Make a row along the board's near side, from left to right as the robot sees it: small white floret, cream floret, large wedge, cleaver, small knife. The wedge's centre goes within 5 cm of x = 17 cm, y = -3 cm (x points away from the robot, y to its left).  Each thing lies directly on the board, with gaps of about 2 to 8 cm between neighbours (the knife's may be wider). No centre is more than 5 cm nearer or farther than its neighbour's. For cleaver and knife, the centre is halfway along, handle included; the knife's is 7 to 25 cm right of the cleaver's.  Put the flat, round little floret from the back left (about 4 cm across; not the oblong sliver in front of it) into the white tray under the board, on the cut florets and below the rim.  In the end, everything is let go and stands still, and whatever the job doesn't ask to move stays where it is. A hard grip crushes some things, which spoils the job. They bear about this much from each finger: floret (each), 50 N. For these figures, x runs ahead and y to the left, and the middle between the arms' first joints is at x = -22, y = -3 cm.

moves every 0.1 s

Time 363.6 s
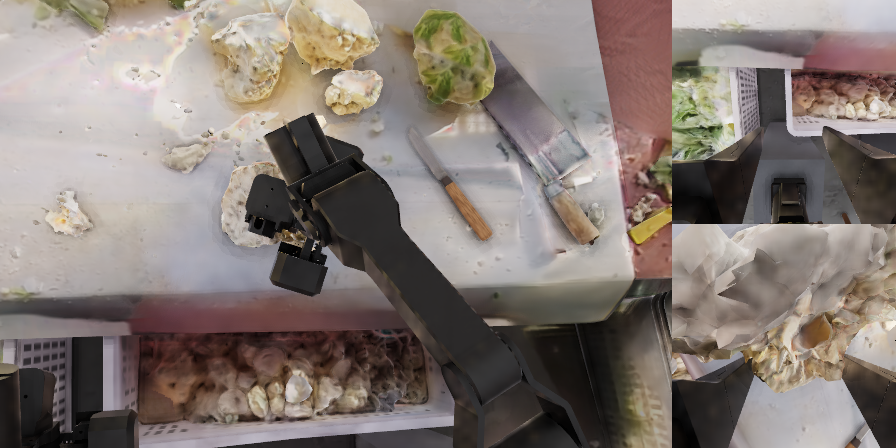C574 R519686300495597523528480594069 L453669238497596527600501505056

R500508500
R500506500
R500505500
R500505500
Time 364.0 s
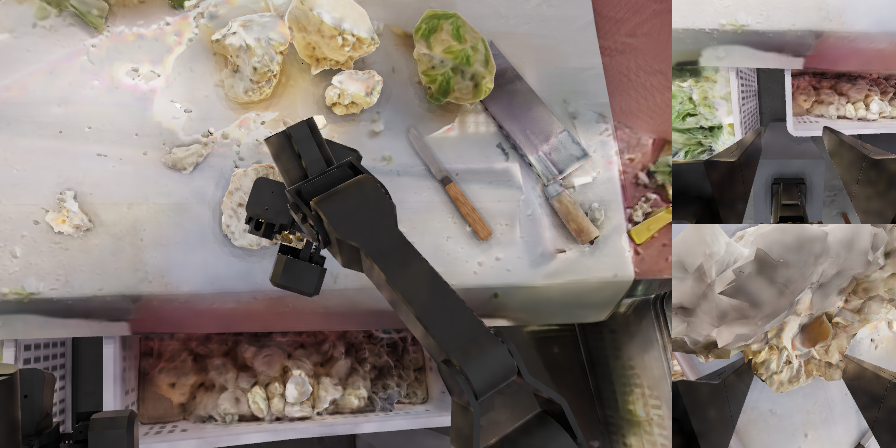C574 R519688300495597523528479594069 L453669238497596527600501505056

R501504500500500500518
R501502500500500500518
R500501500500500500513
R500502499
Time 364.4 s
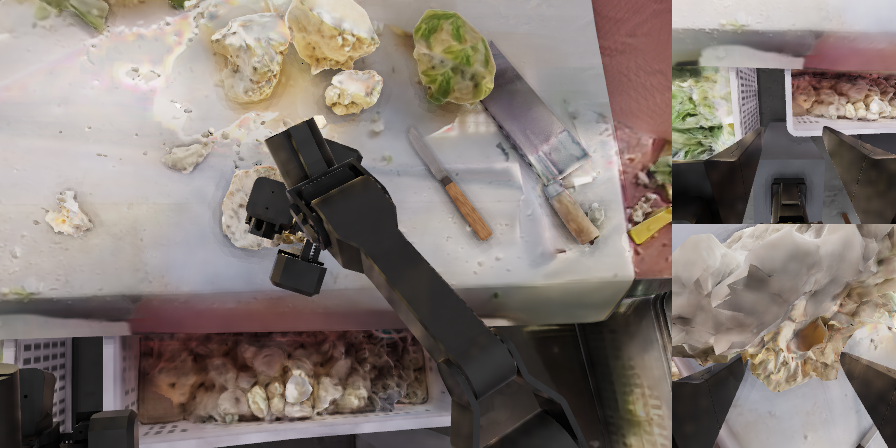C574 R519689301495597524528479594086 L453669238497596527600501505056

R500502499
R500502499
hold
R504497498
R507492495
R508488495
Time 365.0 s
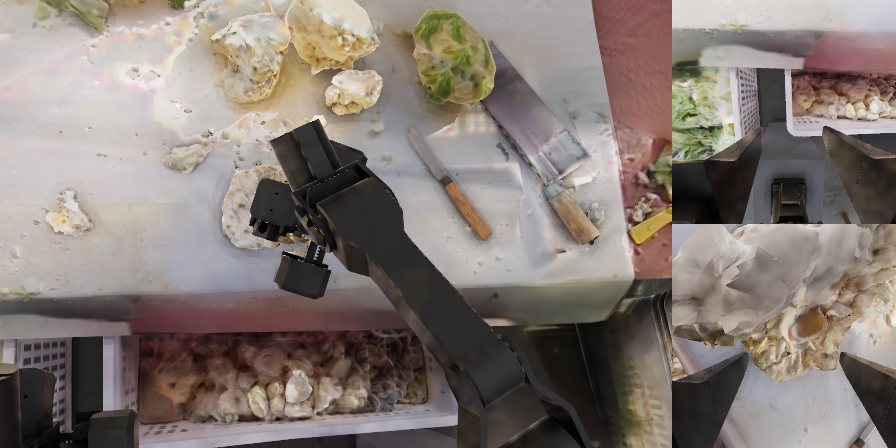C574 R520687299495597523528479594086 L453669238497596527600501505056

R508489495
R508490495
R505489496
R502486498
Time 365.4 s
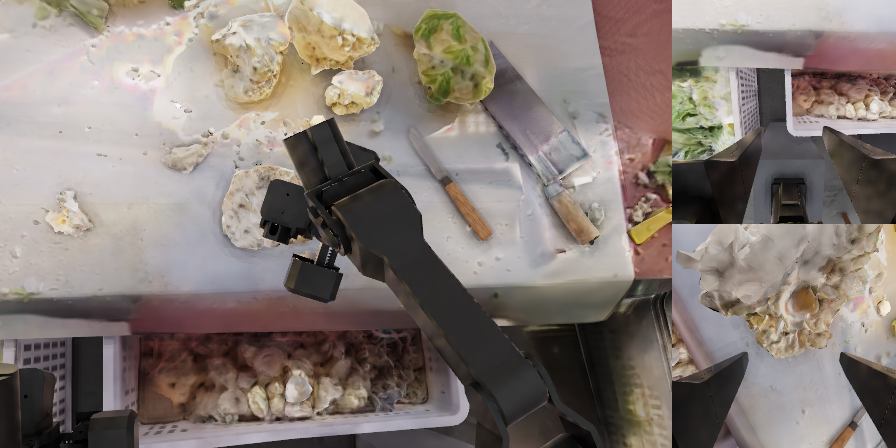C574 R523682298495597523528479594086 L453669238497596527600501505056

R501485499
R500484500
R500487500
R501487500
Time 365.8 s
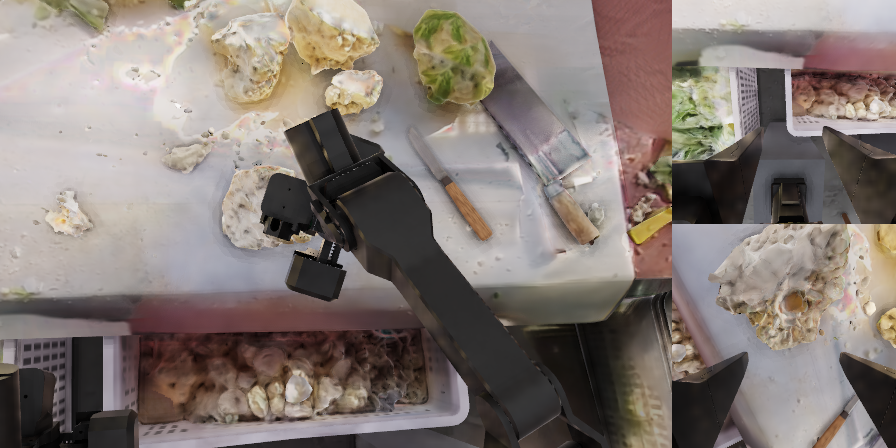C574 R523677298495597523528479594086 L453669238497596527600501505056

R501486499
R500485499
R501485499
R501488500
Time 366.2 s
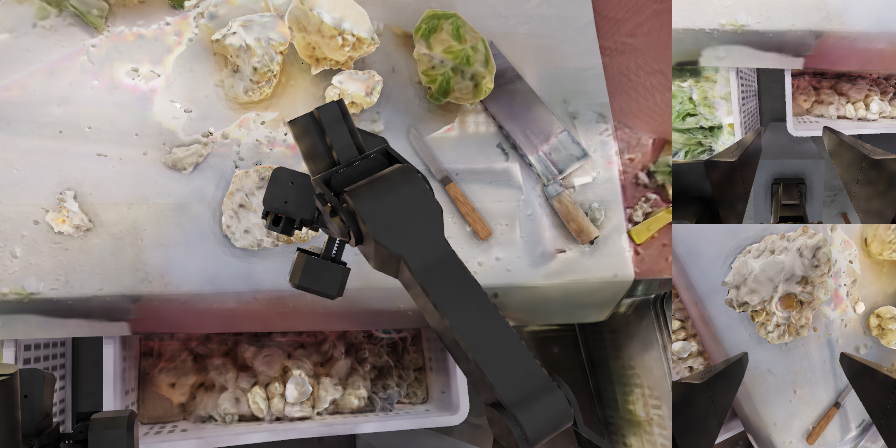C574 R523671298495597523528479594086 L453669238497596527600501505056

R500494500
hold
hold
hold
R501500510500502502500
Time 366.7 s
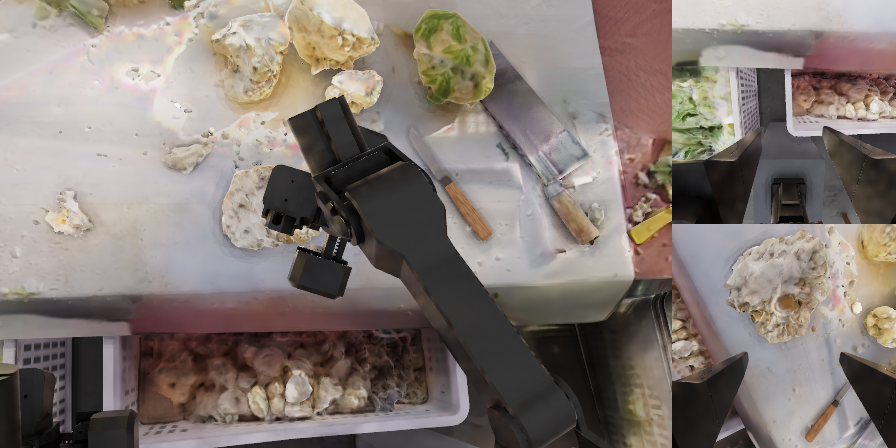C574 R523670298495597523528479594086 L453669238497596527600501505056

R504503536502507508500
R513506569505514515500
R524510590507518519500
R535511592507518519500
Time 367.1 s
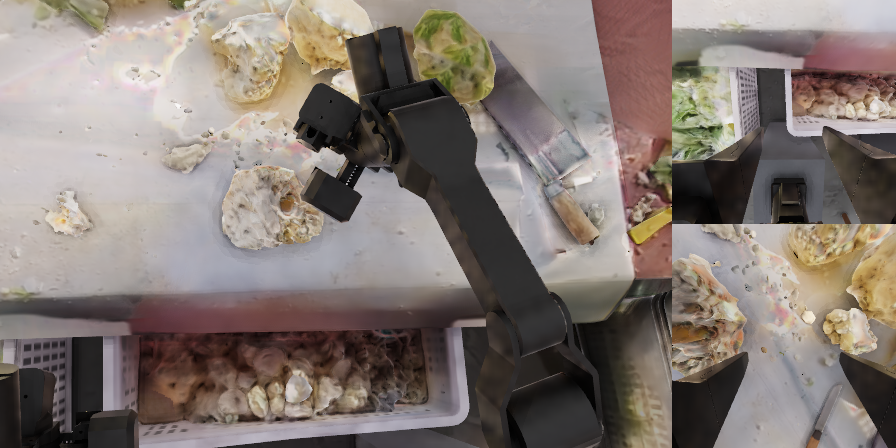C574 R529674326481593532550481585086 L453669238497596527600501505056

R540512577507514516500
R530508549505509510500
R513504520503504504500
R501500504
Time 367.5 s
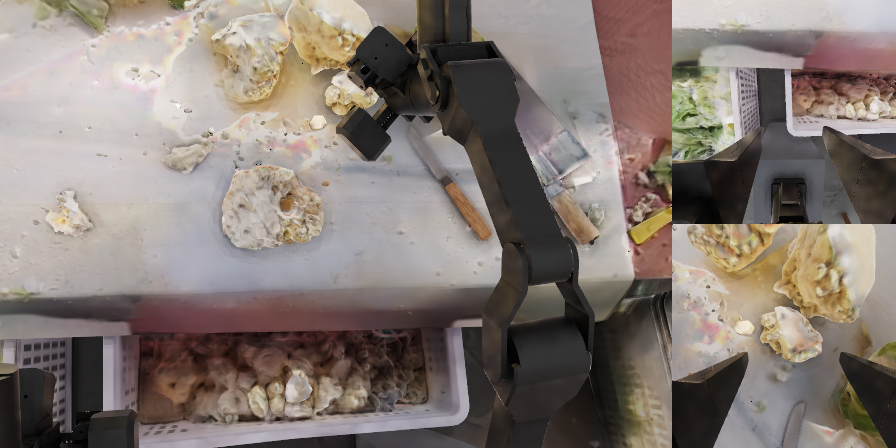C574 R539677343474588539561483577086 L453669238497596527600501505056

hold
hold
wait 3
R498505503499501500500
R496510505498502500500
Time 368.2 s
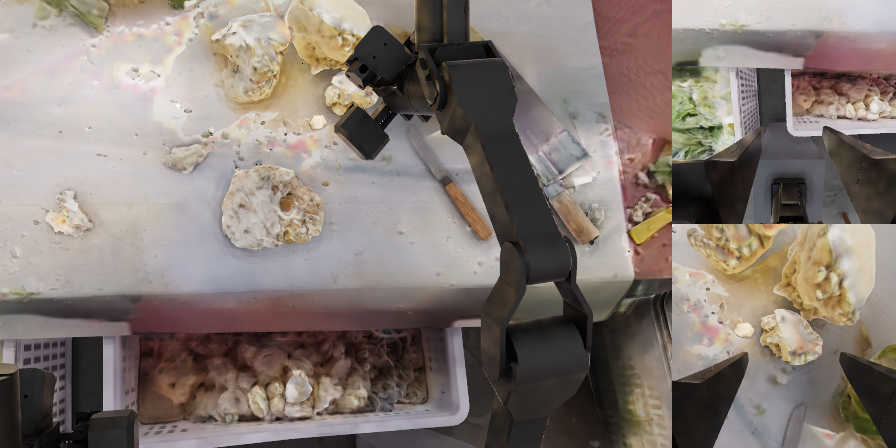C574 R538678343474588539562484577086 L453669238497596527600501505056

R496514506497502500500
R496512504498502500500
R497511505
R497513506
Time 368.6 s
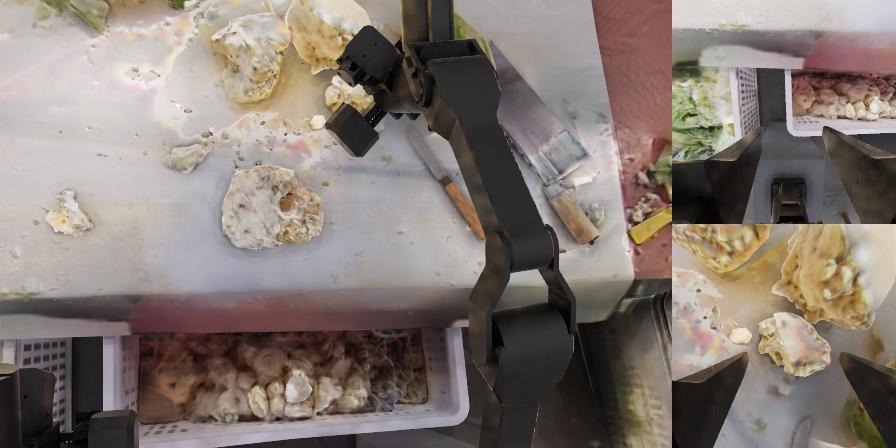C574 R536683345475589538563485576086 L453669238497596527600501505056

R497514507
R497512506
R497511504
R499507503
